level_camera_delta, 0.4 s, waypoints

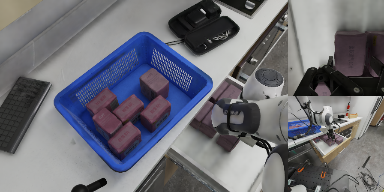R 293 921 379, 0 100 0, -75 0 66, 76. Camera 851, -4 87 50, 100 4 0

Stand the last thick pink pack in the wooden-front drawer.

R453314512499532501505
